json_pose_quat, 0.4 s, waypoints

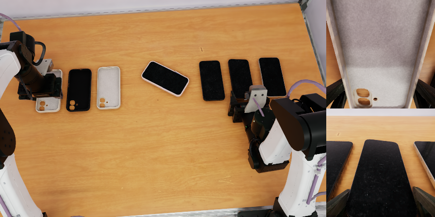R 384 -286 14, 94 -2 -34, -1 -100 2, 72. L 427 347 15, -3 0 -100, -1 -100 0, 75. Camera 58 -6 816, 35 -2 -94, -7 -100 -1
{"right": {"position": [0.384, -0.286, 0.014], "rotation": [0.014, 0.819, 0.000, 0.574], "gripper": 0.072}, "left": {"position": [0.427, 0.347, 0.015], "rotation": [0.002, 1.000, -0.005, -0.017], "gripper": 0.075}}

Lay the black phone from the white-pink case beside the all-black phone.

{"right": {"position": [0.383, -0.287, 0.012], "rotation": [0.016, 0.821, 0.000, 0.571], "gripper": 0.088}, "left": {"position": [0.428, 0.347, 0.015], "rotation": [0.003, 1.000, -0.009, -0.013], "gripper": 0.090}}
